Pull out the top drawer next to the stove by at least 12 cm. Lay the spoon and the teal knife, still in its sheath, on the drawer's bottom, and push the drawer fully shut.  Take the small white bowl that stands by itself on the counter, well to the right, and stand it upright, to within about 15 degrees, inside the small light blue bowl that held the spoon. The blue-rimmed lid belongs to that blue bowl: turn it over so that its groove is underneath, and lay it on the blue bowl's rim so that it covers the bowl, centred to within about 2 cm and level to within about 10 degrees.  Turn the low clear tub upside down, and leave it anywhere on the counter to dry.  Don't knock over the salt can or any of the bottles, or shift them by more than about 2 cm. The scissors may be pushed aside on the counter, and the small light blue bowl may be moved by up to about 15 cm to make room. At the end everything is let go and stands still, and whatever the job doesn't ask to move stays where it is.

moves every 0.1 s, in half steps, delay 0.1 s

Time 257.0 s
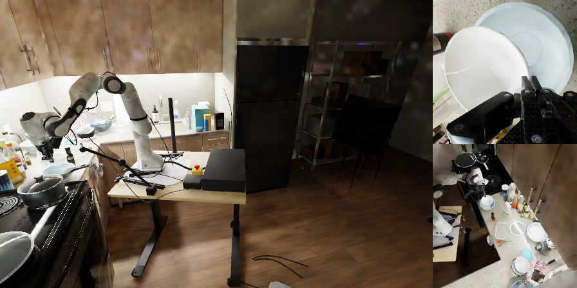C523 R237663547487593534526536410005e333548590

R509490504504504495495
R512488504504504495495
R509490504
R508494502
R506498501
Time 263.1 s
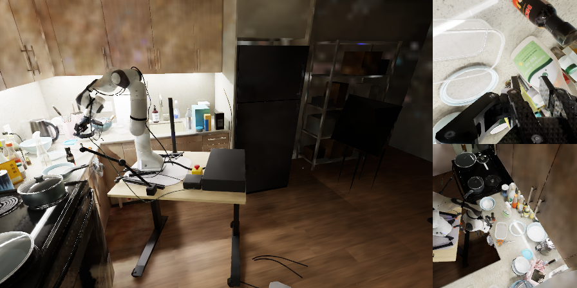C523 R224652636445574461504456410030e347541617

R461560630519536538500
R464570624524536530500
R462576620526536524500
R458578618531536519500
R454582616532536518500
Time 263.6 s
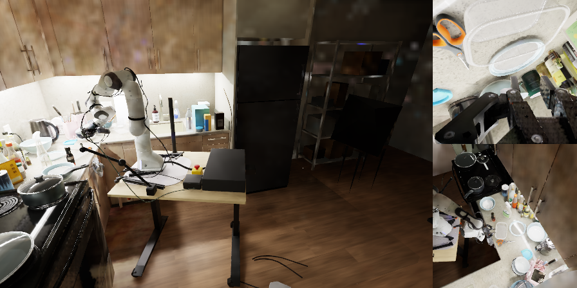C523 R222665657425564484488463408031e336544618

R460558586526524512500
R464532560521512508500
R464506537514504508500
R465488527511502510500
R469482522510500508500
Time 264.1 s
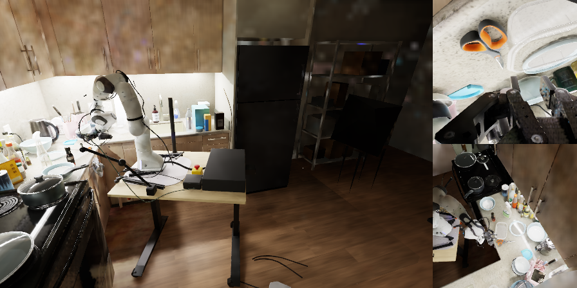C523 R220676667422563500477471407031e323549617

R472482520508500509500
R479488515507500507500
R486496508505500504500
R494502501
R497504495
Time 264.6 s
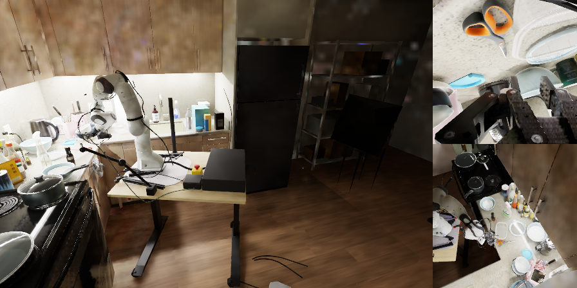C523 R217673670419559503478474406031e322550617

R499502494
R500500496
hold
hold
hold
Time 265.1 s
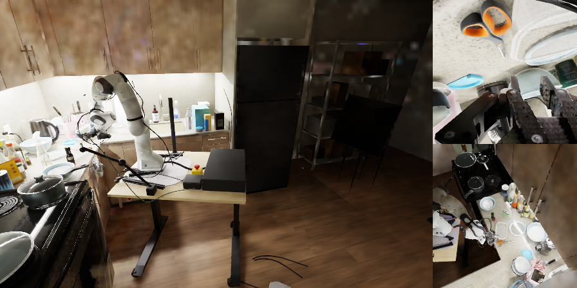C523 R216674669420559503478474406031e321550617

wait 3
R493526500
R481552500
R474574500
R467586500
R465584501
R462578500
